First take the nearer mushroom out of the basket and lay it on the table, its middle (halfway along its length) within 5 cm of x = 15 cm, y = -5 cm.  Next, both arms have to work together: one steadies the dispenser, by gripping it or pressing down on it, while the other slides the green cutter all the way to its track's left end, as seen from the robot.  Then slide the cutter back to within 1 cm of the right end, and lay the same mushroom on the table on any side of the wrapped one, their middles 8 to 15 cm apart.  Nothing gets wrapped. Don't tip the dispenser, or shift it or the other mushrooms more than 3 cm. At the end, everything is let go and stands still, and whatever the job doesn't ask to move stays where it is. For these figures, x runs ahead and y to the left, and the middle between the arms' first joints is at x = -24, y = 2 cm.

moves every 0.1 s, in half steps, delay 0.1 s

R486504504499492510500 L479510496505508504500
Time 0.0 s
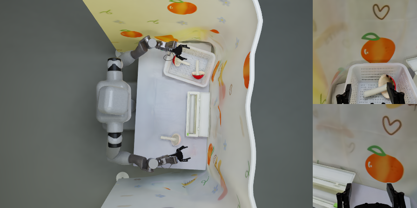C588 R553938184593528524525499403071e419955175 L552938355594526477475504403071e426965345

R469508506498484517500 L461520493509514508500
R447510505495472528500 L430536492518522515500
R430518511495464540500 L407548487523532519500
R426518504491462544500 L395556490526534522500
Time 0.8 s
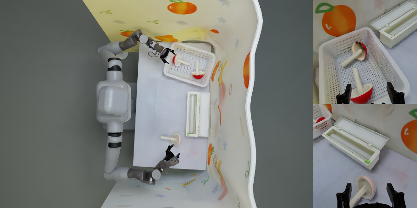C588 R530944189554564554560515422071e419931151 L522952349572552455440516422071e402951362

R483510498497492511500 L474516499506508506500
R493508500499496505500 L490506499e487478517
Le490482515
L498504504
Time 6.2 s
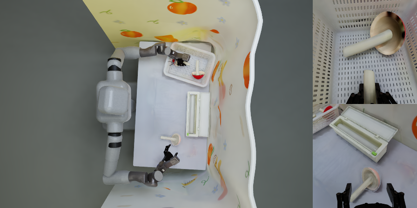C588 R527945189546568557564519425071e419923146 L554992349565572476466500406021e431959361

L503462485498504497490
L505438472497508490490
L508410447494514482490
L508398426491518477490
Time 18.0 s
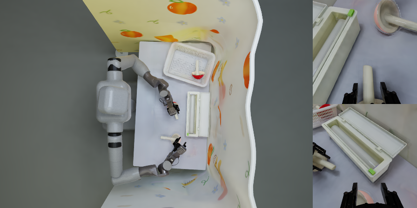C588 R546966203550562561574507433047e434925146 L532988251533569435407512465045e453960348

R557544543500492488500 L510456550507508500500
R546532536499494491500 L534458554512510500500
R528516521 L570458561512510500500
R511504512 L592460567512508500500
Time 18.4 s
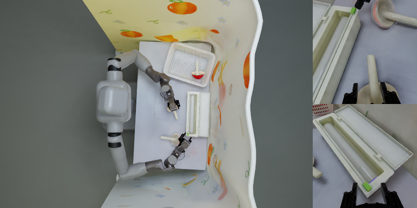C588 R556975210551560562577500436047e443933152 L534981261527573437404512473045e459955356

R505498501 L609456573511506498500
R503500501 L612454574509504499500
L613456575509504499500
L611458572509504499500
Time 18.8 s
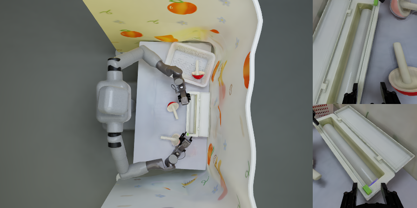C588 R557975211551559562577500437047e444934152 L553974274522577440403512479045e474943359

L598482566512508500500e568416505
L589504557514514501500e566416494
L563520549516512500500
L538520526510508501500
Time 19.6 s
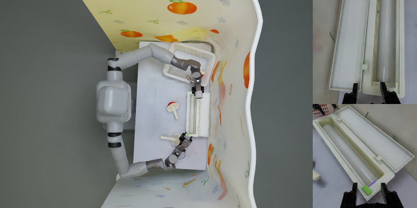C588 R557975211551559562577500436047e444934153 L574975288515583447401512492045e490925357

L502498503
hold
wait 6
R501502502500500500460 L499506498500500500460
R500510504500500500460 L501514497500500500460
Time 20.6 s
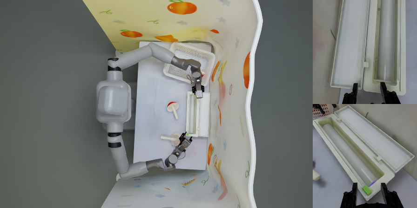C588 R557975211551559562577500436040e444934153 L575975289515584448401513492039e490924358

R499514505500500500467 L499522498500502500467
R498514504500500500487 L496524498501500502487
R497512502 L496520498e503488505
R497510502 L498516497e504484507
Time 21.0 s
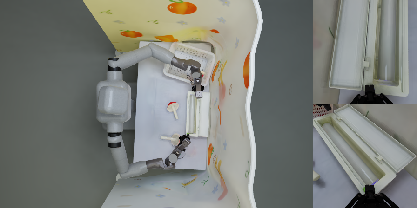C588 R557977212552559562577499436000e444935153 L575978288515584447401513492000e490925358

R498514501 L502518508
R497514499 L501516506
R497514499 L499512503
R497512499 L498512501
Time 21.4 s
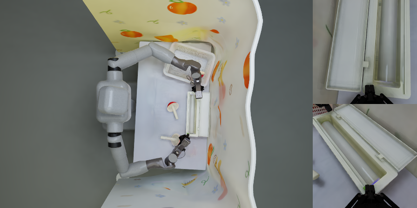C588 R557979212552559562577499437000e444936154 L575981289515584448401513492000e490923358

R497514499 L499512503
R497518499 L498512501
R496520498 L498514501
R495522496 L498516504
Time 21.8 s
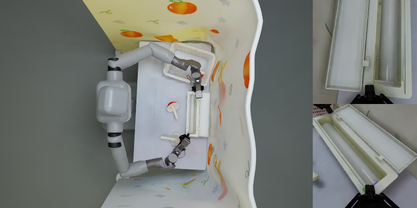C588 R558979213552557563578499437000e444936154 L575981289516584448401513492000e490923358

R494522494 L496518505
R493522495 L496518505
R493524492 L496520505
R493524492 L496520505
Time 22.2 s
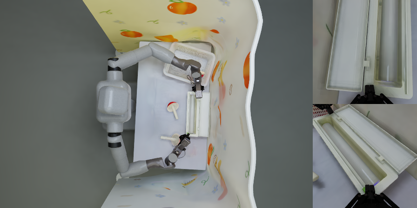C588 R558979213552557563578499437000e444936154 L576981289516583447401514492000e490923358

R492524493 L494520506
R492524493499502505500 L494520506
R492524493499502505500 L494520506
R492526493499502505500 L494520506
R492526493497502506500 L495522507
R492526493497502506500 L495522507
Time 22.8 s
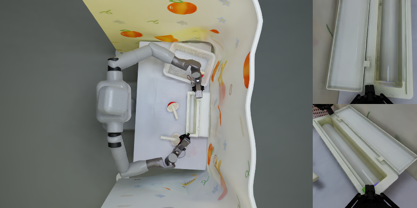C588 R558979213553556564578499437000e444936154 L576981289516583447401514492000e490923358

R492526491497502506500 L495522507
R491526492497502506500 L495522507
R491524492497502506500 L493522508
R491524492497502506500 L493522508
R491526492497502506500 L493522508
R492526498497500506500 L493522508
R493524504497500506500 L493524508
R493524520497500506500 L493524508
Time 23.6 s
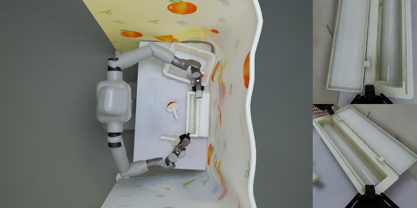C588 R558979214552556564578499437000e444937155 L576981289516583447401514492000e490923358

R493524532496500505500 L493524508
R492524551 L493524508
R492524562497498506500 L493524508
R492522570499496505500 L493524508
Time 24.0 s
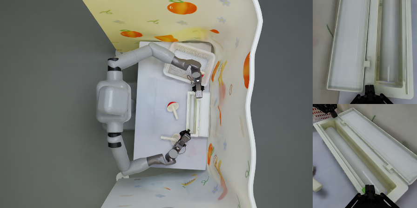C588 R559979222552557564578498438000e446940157 L576981289516583447401514492000e490923358

R493522571499496505500 L493524508
R491522552497498506500 L493524508
R491520552497498506500 L493524508
R490522563497496506500 L493524508
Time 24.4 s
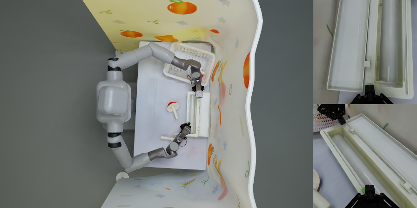C588 R560979234551557565579498439000e450944163 L576981289516583447401514492000e490923358

R490522554499496505500 L493524508
R490522554499498505500 L493524508
R490524563499498505500 L493524508
R489524553499496505500 L493524508
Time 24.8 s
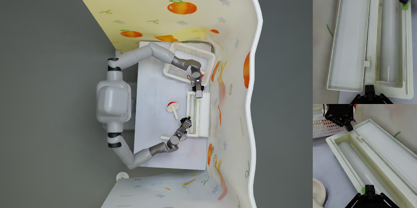C588 R560979246550557566580498440000e454947168 L576981289516583447401514492000e490923358

R491524552497496506500 L493524508
R490526563497496506500 L493524508
R491526552497498506500 L493524508
R490526550497498506500 L493524508
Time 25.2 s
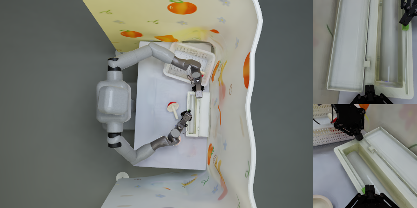C588 R560979258549556567582498442000e458950175 L576981289516583447401514492000e490923358

R491526561497496506500 L493524508
R490528550497498506500 L493524508
R490528550497498506500 L493524508
R490530559497496506500 L493524508
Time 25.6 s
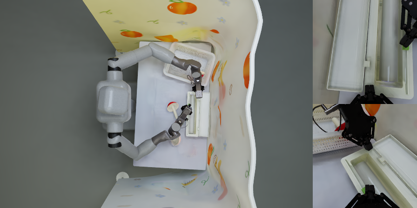C588 R561979269548556568582498443000e462952181 L576981289516583447401514492000e490923358

R490530550498496508500 L493524508
R489530541496498509500 L493524508
R489530537495498507500 L493526508
R490530534495498507500 L493526508
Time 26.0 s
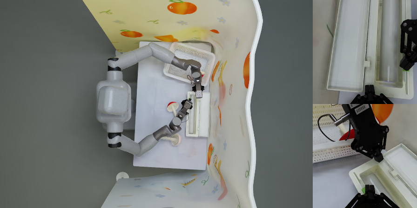C588 R561979280546556569584499445000e466954188 L576981289516583447401514492000e490923358

R490530522495500507500 L493524508
R489532518495500507500 L493524508
R489532513497498506500 L493524508
R488532511497498506500 L493524508
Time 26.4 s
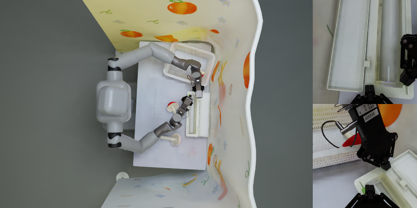C588 R562979286545556570584499446000e468954192 L576981289516583447401514493000e490923358

R489532509494500506500 L493524508
R489532509494500506500 L493524508
R488532507495500507500 L493524508
R488532507495500507500 L493524508
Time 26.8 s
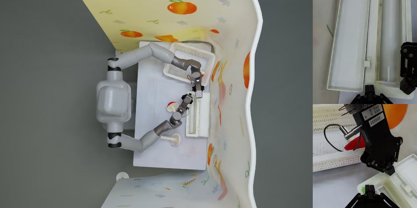C588 R562979289546556570584498446000e468954194 L576981289516583447401514493000e490923358

R488532503495500507500 L493524508
R487532498495500507500 L493524508
R488532495495500507500 L493524508
R488532495495500507500 L493524508
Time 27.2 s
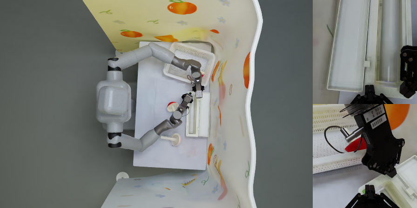C588 R562979290545556569584498446000e469954195 L576981289516583447401514492000e490923358

R488532495495500507500 L493526508
R487532494495500507500 L493526508
R487532494495500507500 L493524508
R487532494495500507500 L493524508
R487532494495500507500 L493524508
R487534494495500507500 L493524508
R487534494495500507500 L493524508
R487532494495500507500 L493524508
R487534489495500507500 L493524508
R487534482495500507500 L493524508
R487532466495500507500 L493522508
R485532451495502507500 L493522508
R485534435497504506500 L492522507
R485534423497504506500 L492522507
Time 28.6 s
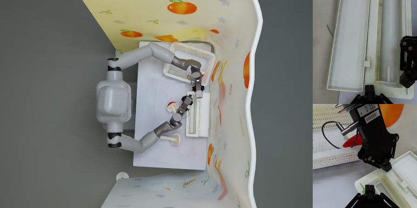C588 R562979285546556569584498446000e467954191 L576981289516583447401514492000e490923358

R484534417495504507500 L492522507
R485534414495504507500 L492522507
R485534435495504507500 L492522507
R485534435495504507500 L492522507
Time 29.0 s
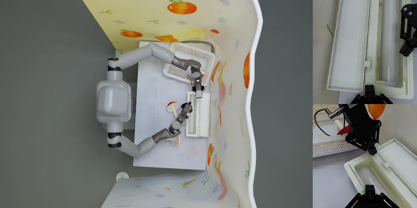C588 R561979271547556568583498444000e462953183 L576981289516583447401514492000e490923358

R484534424495504507500 L493522508
R485534435495504507500 L493522508
R485534435495504507500 L492522507
R485532426495504507500 L492522507
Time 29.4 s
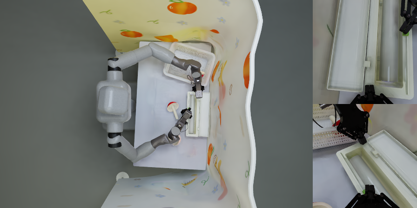C588 R561979260549555568582498443000e458952176 L576981289516583447401514492000e490923358

R485532435495504507500 L493522508
R485532435495504507500 L493522508
R485532426496504509500 L492522507
R486532436496504509500 L492522507
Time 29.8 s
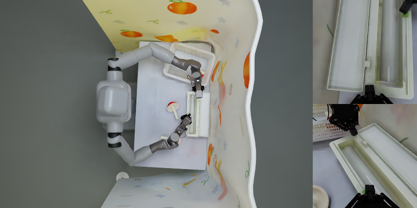C588 R560979248550556567581498441000e454949171 L576981289516583447401514492000e490923358

R486532436495504507500 L492522507
R484532424497504506500 L492522507
R485532435497504506500 L493522508
R485534435496504509500 L492522507
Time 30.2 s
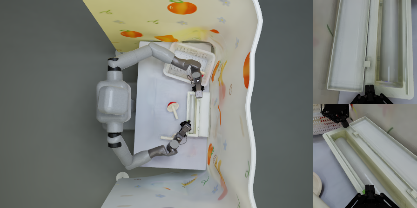C588 R560979237551556566580498440000e450946165 L576981289516583447401514492000e490923358

R486534427496504509500 L492522507
R485534435496504509500 L492522507
R486534444495504507500 L492522507
R485534446495504507500 L492522507
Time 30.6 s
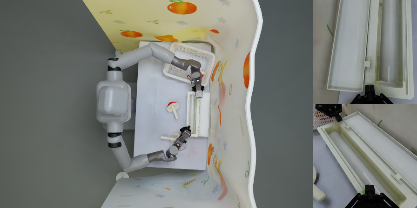C588 R559979226552556565579498439000e447944161 L576981289516583447401514492000e490923358

R486534448496504509500 L492522507
R486532460496504509500 L492522507
R486532464496504509500 L492522507
R486532469498502508500 L492522507
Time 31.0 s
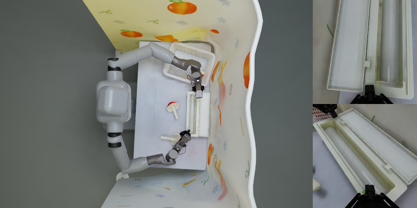C588 R559979219553556564578498438000e445942159 L576981289516583447401514492000e490923358

R486532471498502508500 L492522507
R487530473495502507500 L492522507
R486530476495502507500 L492522507
R486530476498502508500 L492522507
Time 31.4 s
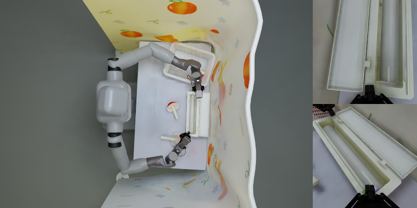C588 R559979215553556564578498437000e444941158 L576981289516583447401514492000e490923358

R486530476498502508500 L493522508
R487530482497502506500 L493522508
R487530489497502506500 L492522507
R486530492498502508500 L492522507
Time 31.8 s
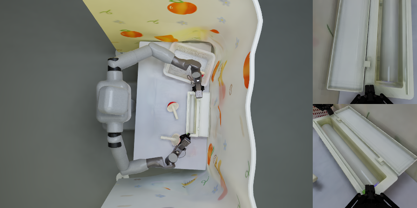C588 R559979213553556564578498437000e444940157 L576981289516583447401514492000e490923358

R486530492498502508500 L493522508
R486530492496502509500 L493522508
R486530492496502509500 L492522507
R486528492498500508500 L492522507
R486528492497500506500 L493522508
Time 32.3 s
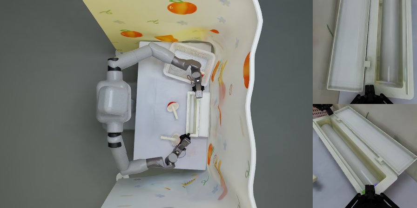C588 R559979213553556564577498437000e444940157 L576981289516583447401514492000e490923358

R486528492497500506500 L493522508
R486528492496502509500 L493522508
R486530492496502509500 L492522507
R487530494497500506500 L492522507
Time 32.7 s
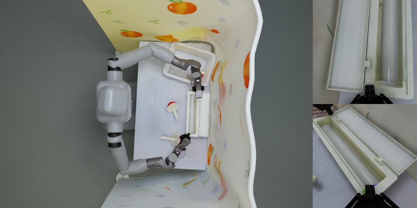C588 R559979213553556564577498437000e444940157 L576981289516583447401514492000e490923358

R487530494497500506500 L493522508
R487530494498502508500 L493522508
R487530494496502509500 L493524508
R489520493496502509500 L490510506502498503540
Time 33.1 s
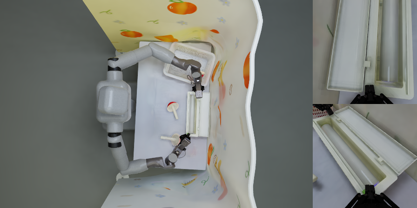C588 R559979213553556564577498437000e444940157 L576981289516583447401514492000e490923358

R489508493497502506500 L489496504502498503540
R497488490497504506500 L476476498500498504539
R500500500500500500500 L500500500500500500522
R500500500500500500500 L500500500500500500507
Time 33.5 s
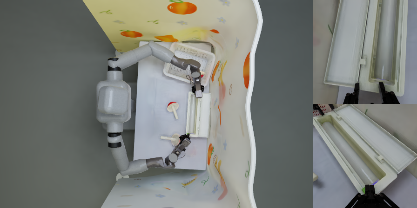C588 R558978212553558562576499436000e444940157 L575979289516583447401513491041e490923360

R495506499 L498502504
L494500501
L497502499
hold
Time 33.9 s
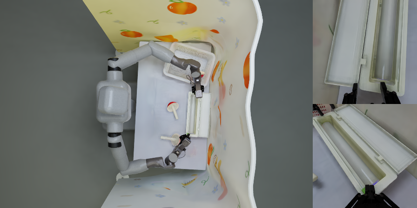C588 R558979212553559562576500435000e444940157 L575979289516583447401513490045e489923360

R498486497 L494488497
R499472494 L490476494
R496456477502502496500 L466464478494496501500
R493444460504504495500 L444458463490492503500
R485454435506504494500 L412478445489490504500e462522538
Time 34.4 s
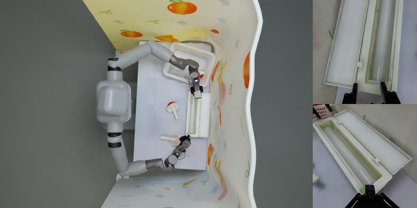C588 R558972209554557562575500434000e442938155 L570974287517583446402512487045e487924363

R481466419508506493500 L394496432487488505500e452542533
R484488433505506497500 L378520430487490505500
R488498456503504498500 L376530426487490505500
R493500483 L381538430487490505500
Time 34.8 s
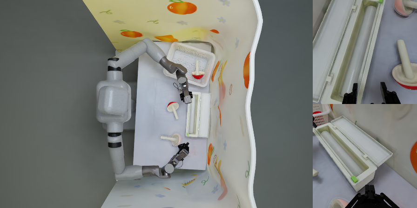C588 R555965196559551563573500432000e436933151 L547975272521578441403507476045e476934367

R496502493 L389536432485490506500
L414526448483490507500
L438514462485490506500
L467506480490492503500
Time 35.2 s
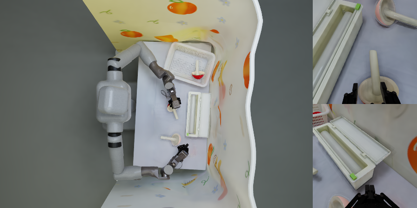C588 R555966195559551563573500432000e435933151 L532980263523573436405503468045e466945366

L480502486492496502500
L495500496
L498498497
L498498497
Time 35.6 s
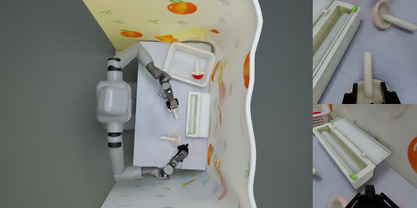C588 R555966195559551563573500432000e434933151 L529981261524571434406500466045e462949365

L498498497
L499498498
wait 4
L507520480
L511534463499500503500
L508536470
L512528477
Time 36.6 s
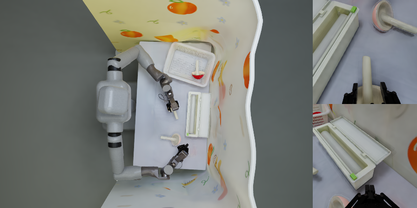C588 R554966195559551563573500432000e434933151 L530984257524571433406499466045e462951361

L511526480
L507524480
L507520484
L506518487
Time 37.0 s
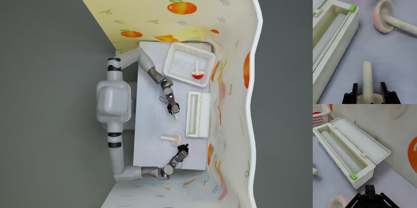C588 R554966195559551563573500432000e434933151 L532989252523571433406498466045e464952357

L504510495
L504508495
L506510494
L505512493
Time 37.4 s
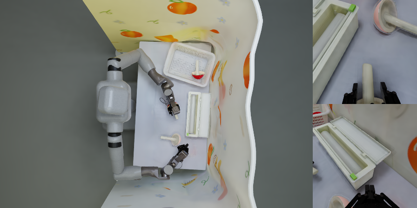C588 R554966195559551563573500432000e434933151 L532991250523571433406498466045e464953355

L505514493
L505512493
L502508496e508494502
Le507494505
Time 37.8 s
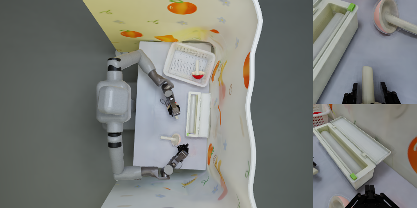C588 R554966195559551563573500432000e434933151 L533992249523571433406498465045e465953354

L503502505
L503502505
L503504505
L503504505
L502502503
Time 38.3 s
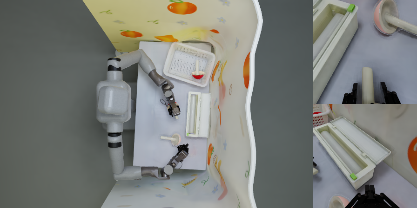C588 R554966195559551563573500432000e434933151 L533993249523571433406499466045e466952355

hold
hold
hold
L500502500500500500460
L500500500500500500460
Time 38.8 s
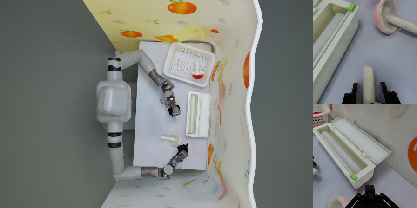C588 R554966195559551563573500432000e434933151 L533993249524571434406499465039e466952355

L500500500500500500467
L500500500500500500479
L500500500500500500479
L500500500500500500479
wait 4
L500496500
L500492500
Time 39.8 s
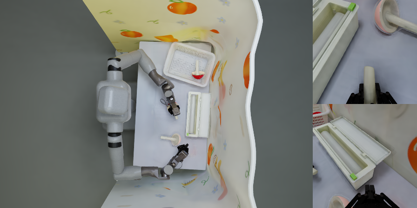C588 R554966195559551563573500432000e434933151 L533993249524571434406499465021e466952354

L495482487
L489476474498502501490
L478470446497508499490
L471472429499512498490
